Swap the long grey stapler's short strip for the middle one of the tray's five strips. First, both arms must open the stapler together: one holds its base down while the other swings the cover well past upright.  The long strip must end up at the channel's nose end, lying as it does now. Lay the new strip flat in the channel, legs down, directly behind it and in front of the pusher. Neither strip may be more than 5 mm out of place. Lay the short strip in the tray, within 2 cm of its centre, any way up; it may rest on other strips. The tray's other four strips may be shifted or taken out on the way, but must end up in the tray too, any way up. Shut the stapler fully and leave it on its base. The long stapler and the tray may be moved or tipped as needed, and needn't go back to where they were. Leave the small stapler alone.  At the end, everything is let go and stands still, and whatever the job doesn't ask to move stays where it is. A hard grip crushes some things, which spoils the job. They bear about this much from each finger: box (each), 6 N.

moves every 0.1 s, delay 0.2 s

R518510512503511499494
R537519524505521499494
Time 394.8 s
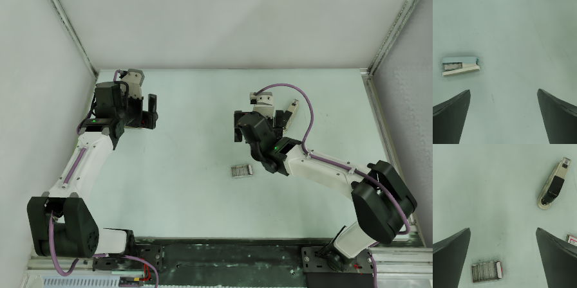C559 R522704387502544590600498499085 L434694394519556580597501476086

R553528534508531498500
R563530540510537499500
R558524539513536500500
R552518538515533501500
R539513535514523502500
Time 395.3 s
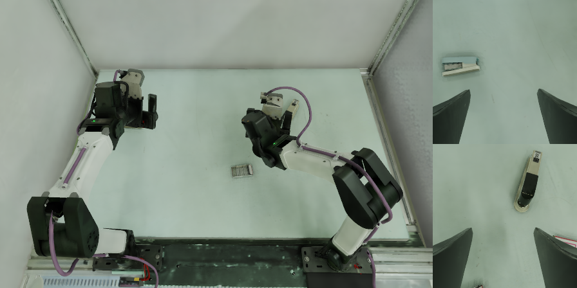C559 R539717396530542586595492471080 L434694394519556580597501476086

R527509533512515502500
R513496526511509503500
R504488518510505503500
R499483513509504502500
R499482511509503502500
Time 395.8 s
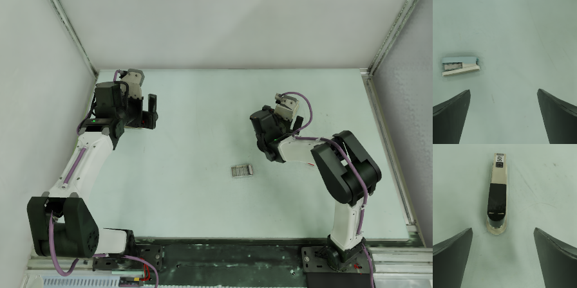C559 R550727404545537581588493454080 L434694394519556580597501476086

R499483510507503501500
R500485509506503501500
R500487507505503500500
R500492504503502500500
R501498501
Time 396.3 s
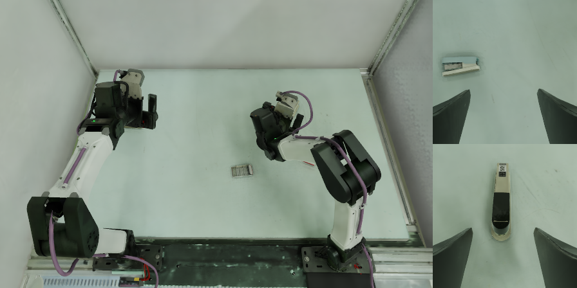C559 R549723407546533582588498452080 L434694394519556580597501476086

hold
hold
hold
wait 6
R502515504500500500484
R504527509500500500484
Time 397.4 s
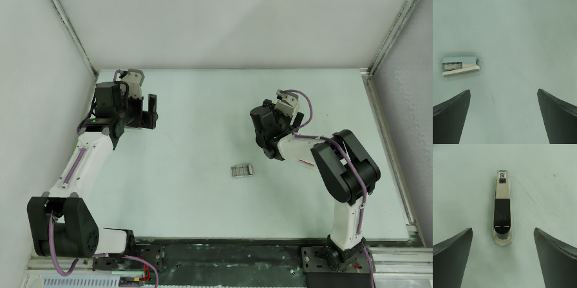C559 R550722407547532582587498451080 L434694394519556580597501476086

R504528510500500500489
R505528509500500501493
R503521508502499502494
R500517508503498503495
R499518506502498502500
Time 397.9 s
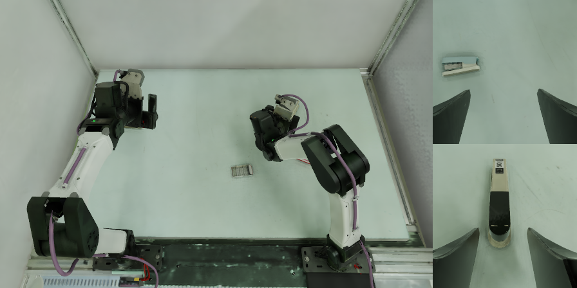C559 R552732409549532581586495449058 L434694394519556580597501476086

R500518503501498502500
R500515502
R500513501
R501512500
R501512499
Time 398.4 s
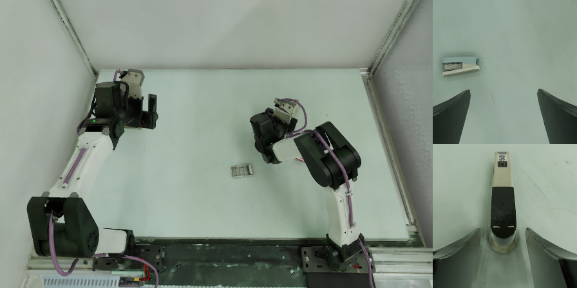C559 R551738411549531581586497449058 L434694394519556580597501476086

R501513499
R501514498
R501513497
R501510497499498501460
R501507497499498501460
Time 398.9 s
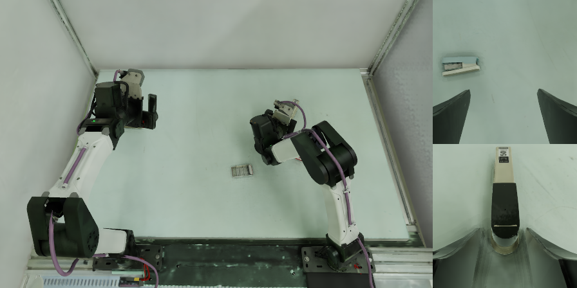C559 R551741412549531582586497449058 L434694394519556580597501476086

R501506497499498501460
R501506497499498501463
R501506497499498501463
R501505497499499501463
R501505497
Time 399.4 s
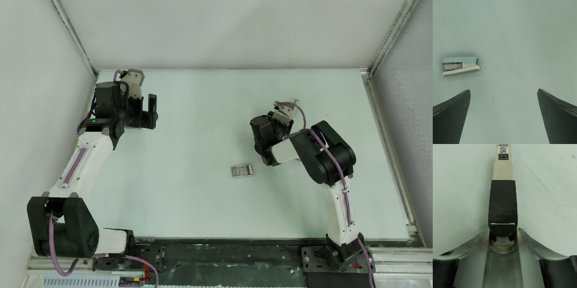C559 R551741412548531582586498450038 L434694394519556580597501476086

R501505497
R501505497
R501505497
R501505497
R501505497
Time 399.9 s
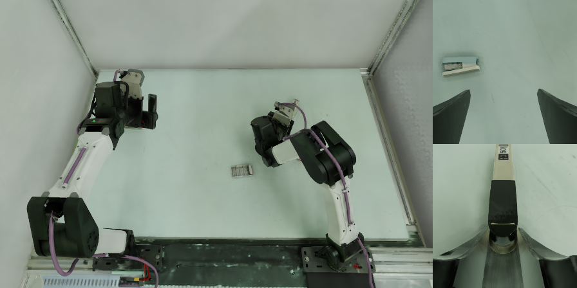C559 R551741412548530582587499450038 L434694394519556580597501476086

R502505497
R502504497
R502504497
R501504497
R501504497
R501504497
R501504497
R502488497 L505503496495496499464
R501472497 L509506493491491498464
R496458494498497499490 L514508490487488497475
R490444493500496500490 L515506490485485496500
R470445486504488501490 L512502491485482496500
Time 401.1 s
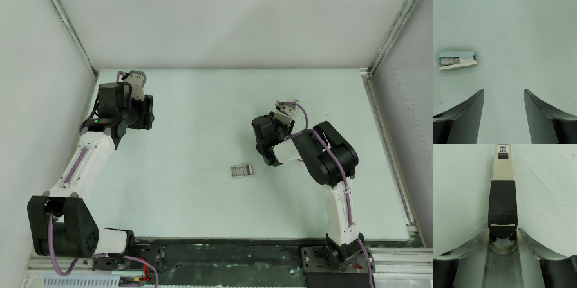C559 R552741410547535581588496452038 L437697391517562576598499479050

R452447481508482502490 L511502491485481496500
R435453475511475503490 L511504489485480496500
R423456475512472504490 L510505488484480497500
R421454478514471506490 L510505487484480497500
R421454480514471508490 L510504487484480497500
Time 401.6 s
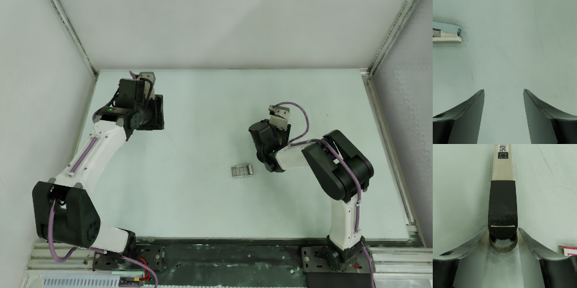C559 R541738396528544585596489474038 L444700388508576565600493497050

R421455479514471509490 L511505486484480497500
R420455478514470509490 L511506485484481497500
R418454477514470510490 L512506484484481497500
R417454475513469511490 L512506484484481498500
R416453474513469512490 L512505484484481498500
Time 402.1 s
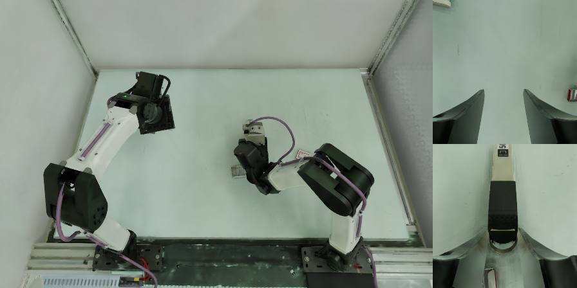C559 R517739382495547588599491511038 L449704384500587549598490518050

R415453473512469512490 L512505484483481498500
R414456472512469513490 L512505483483481498500
R413458472512469513490 L512505482483481498500
R426468482512476514490 L513505481483482498500
R438478492512483514490 L515505480482482497500
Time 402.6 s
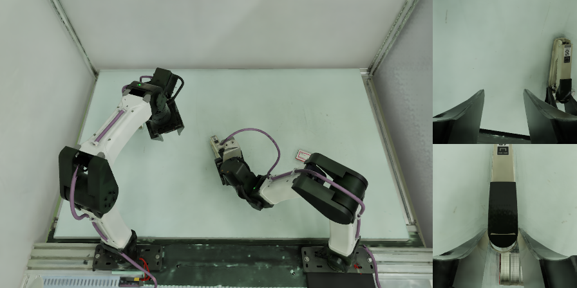C559 R495740367462550578588494547038 L455707380495595531592492539050

R454487503513490514490 L516505480482482497500
R465495506512494512490 L517505479481482496500
R472497505510496509490 L525513479479487493500
R478498501507496506490 L534520481477492489500
R483501498505497503490 L540528482475496486500
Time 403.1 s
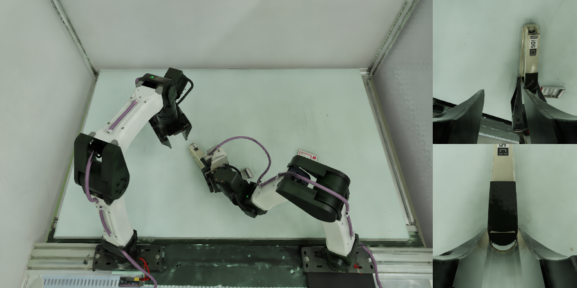C559 R484741366448540576582499557038 L461711376494599511583498556050

R486503497503497501490 L543531484475497484500
R487505496503497500490 L532529487482498488500
R488507496502497500490 L521525490489498491500
R488507496502498499490 L513512494495499494500
R489507495 L508506495497499497500
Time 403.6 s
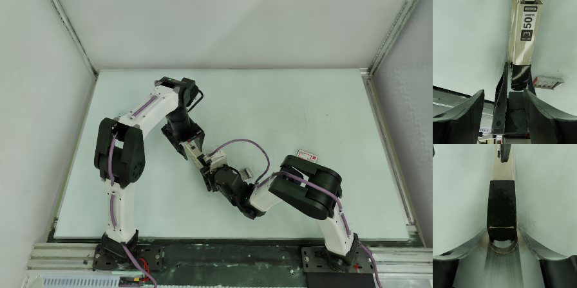C559 R482741366447536577582500557038 L471724372507599487581502559050

R490507494 L506502495497499498500
R490507494500498498490 L504502494497499499500
R490507494500498498490 L503501493497499499500
R491507494500498498490 L503502493496499500500
R492507494500498498490 L502501493496499500500
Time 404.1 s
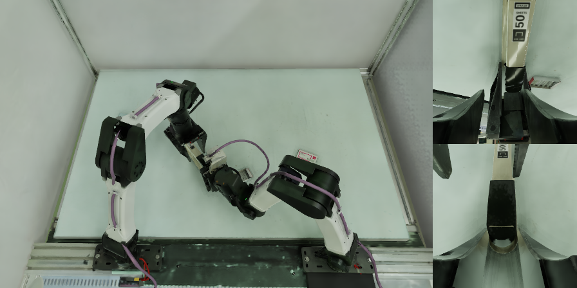C559 R482741367446535577582500557038 L473726372510599488581499559050

R494507494500498498490 L501500495
R494507494500498498490 L500501497
R494507494500498498490 L499500497
R495507494499497497490 L499500497
R495507494499497497490 L499500498
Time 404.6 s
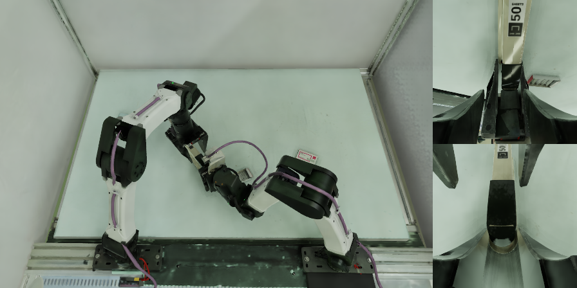C559 R481741367446534577582500557038 L474726372511598486580500560050

R496507494499497497490 L499500498
R496507494499497497490
R496506494499498497490
R497506494499498497490
R497507494499498497490
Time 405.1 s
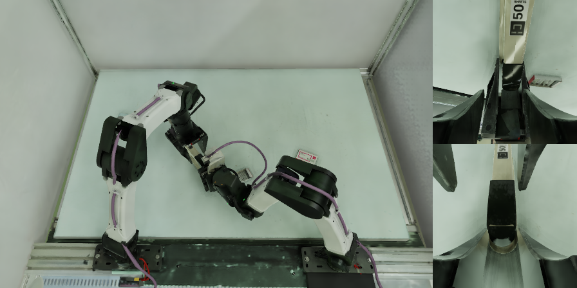C559 R480741367446534577582500557038 L474726371510598485580501560050

R498507495499498497490
R498507495499498497490
R498506495499498497490
R499506495499498497490
R499507495499498497490
R499507495499498497490
R499507495499498497490
R500506495499498497490
R500506496499498497490
R501506496499498497490
R500506496499498497490 L501509503501501500500
R500506496499498498490 L502518505
R500505496 L503528508501503500500
R500505496 L503535508500503500500
R500506496 L502529507501503500495
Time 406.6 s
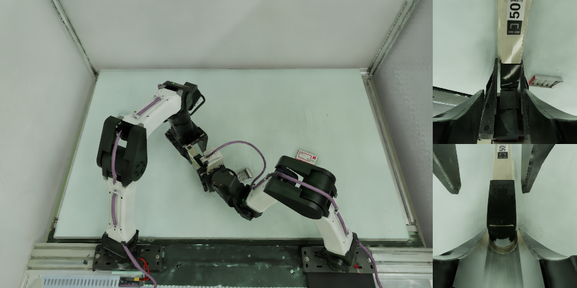C559 R479741366446534577582500557038 L474728371510598484580502560050

R500506496 L501518505502503500495
R501506496499498498490 L501508504503503499492
R501506496499498498490 L500504503503503499492
R501506496499498498490 L500504502502503499492
R500506496499498498490 L499504501501503500492
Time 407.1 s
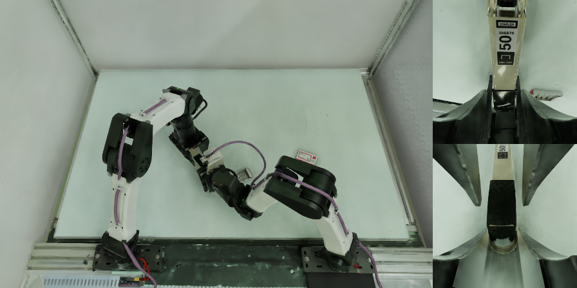C559 R479741366446534577582500557038 L475735373510598484580502560041

R500506496499498498490 L499503501501502500492
R501506496499498498490 L499502500501502500492
R501506496499498498490 L499502500501501500492
R501506496499498498490 L499501500500500500492
R501506496499498498490 L500499500500500500492
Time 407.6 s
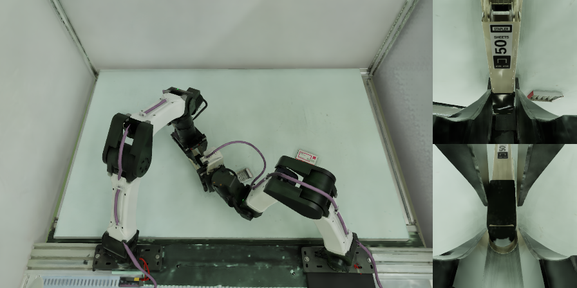C559 R479741366446534577582500557038 L475736373510598485582500558028

R501506496499498498490 L500499500500500500495
R501506496499498498490 L500499500500500500495
R501506496499498498490 L498491503501500501506
R501506496499498498490 L497483505502500502500
R501506496499498498490 L495475508504500503500
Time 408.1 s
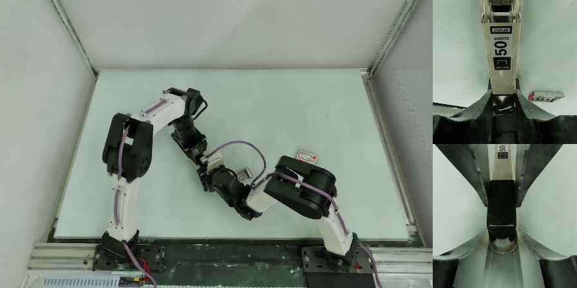C559 R479741366446534577582500557038 L475736373510598485582501558028

R501506496499498498490 L493468511505500504500
R501506496499499497490 L490463516507500504500
R501506496499499497490 L488461519509499505500
R501506497499499497490 L486462522511499505500
R502505497499498497490 L485463524513500506500
R502505496499498497490 L483464528515499507500
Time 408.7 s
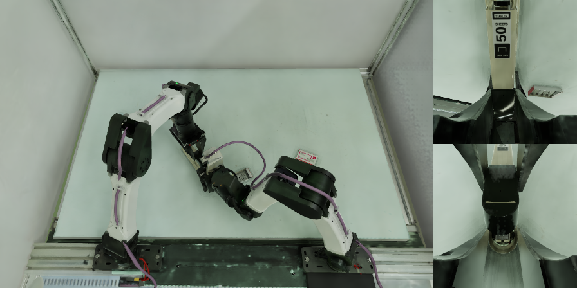C559 R479741366446533577582501557038 L473729375505599486582503557028

R502505496499498497490 L480464532518499508500
R502505497499498498490 L478466534519499509500
R502505497 L476468537520499509500
R502505497 L473469541522499510500
R502505497 L470470545523498510500
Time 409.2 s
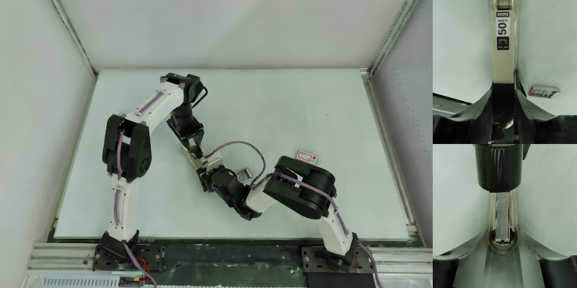C559 R479741366445533577582500558038 L470724379498600492583505555028

R502505497 L468474549524498511500
R502505497 L465476553525497511500
R502505497 L464480556526497511500
R502505497 L462484559526496512500
R502505497 L460489563525496511500
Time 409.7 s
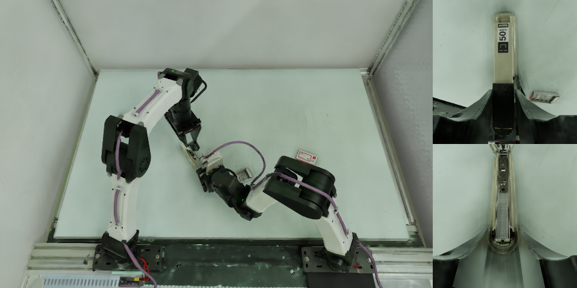C559 R479741366445533577581500558038 L467721383494600500584505554028

R502505497 L458493566524496511500
R503505498 L458500566523496511500
R503504498 L460507564521495510500
R503505498 L465514558517496510500
R503505498 L471518550513497508500
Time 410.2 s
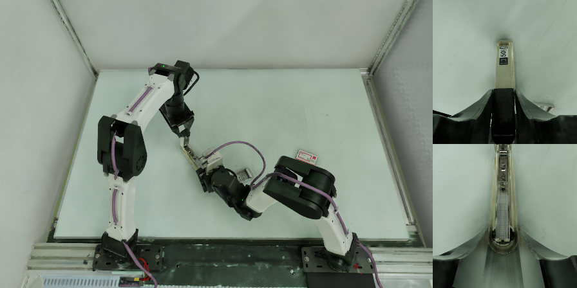C559 R479741366445533576581500559038 L460718393490599512584501555028

R503505498 L477520543510497507500
R503505498 L484517533508497505500
R503505498 L489517526506498503500
R503505498 L494515520504498502500
R503505498 L494515518503498501500
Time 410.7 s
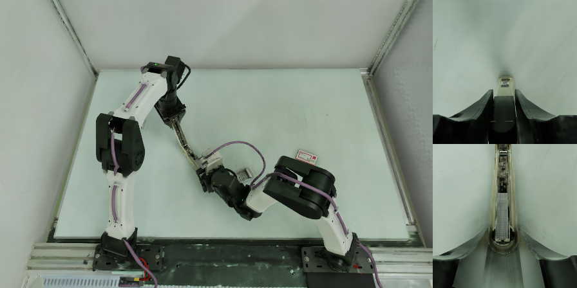C559 R479741366444533576581500559038 L452722403483596521583502556027

R503504498 L495517518503498500500
R503504498 L496517518503498500500
R503504498 L497517516
R503505498 L499514513
R503504498 L499512511
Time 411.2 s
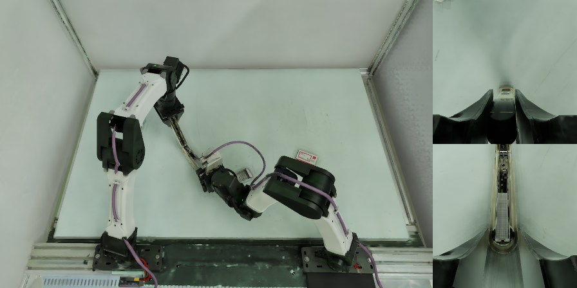C559 R479741366444533576581500559038 L450724405482596522583503556027

R503505498 L500510510
R503504498 L500510510
R503504498 L500510509
R503505498 L500510509
R503504498 L500509509
R503505498 L501507507
R503505498 L503504505
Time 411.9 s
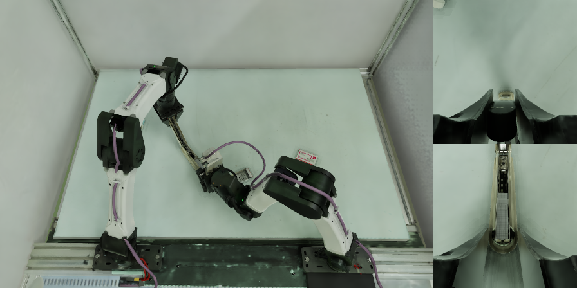C559 R479741366444533576581500559038 L449726407481595523582503557027

R503504498 L504502503
R503504498 L504501502
R503504498 L504501502
R503505498 L504500502
R503505498 L504500501
R503504498 L504500501
R503505498 L504499501
R503504498 L504499501
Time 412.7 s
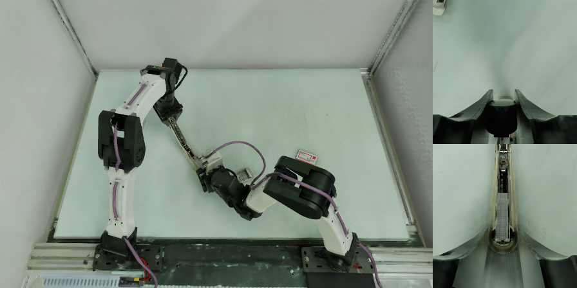C559 R479741366445533576581501559038 L448728408480595523582503558027

R503504498 L504499500
R503504498 L504498500
R503505498 L504498500
R503505498 L504498500
R503505498 L504498500500500498521
R503505498 L504498500500500498521
R503505498 L502498500500501499516
R503504498 L494496498
R503504498 L493495499
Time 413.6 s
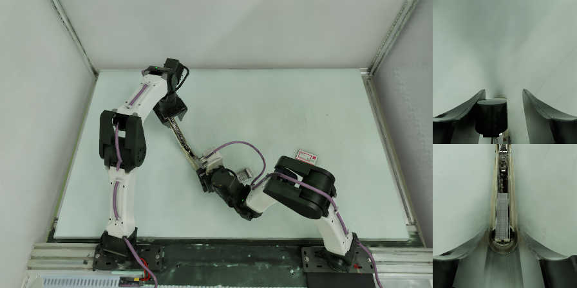C559 R479741366445533576581501559038 L451729409483596523581500559048

R503504498 L493495499
R503504498 L493495498
R503505498 L503477485501506502500
R503504498 L513459471502510502500
R503505498 L517456464505522501495
R503505498 L518457462508532500495
R503505498 L514468470511541499492
R503504498 L509481481513545499492
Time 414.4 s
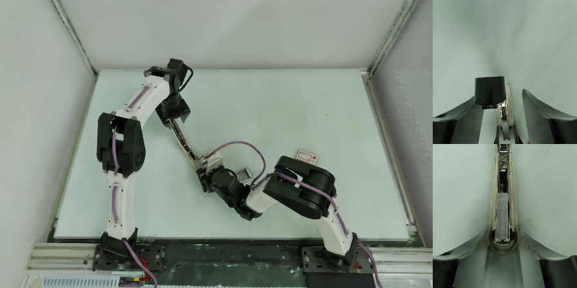C559 R479741366444533576581500559038 L456721400488595527589499546044

R503504498 L507492487514549499492
R503505498 L508495489515551499492
R503504498 L511493491517552499492
R503504498 L512489493518553498492
R503504499 L514490492519553497492
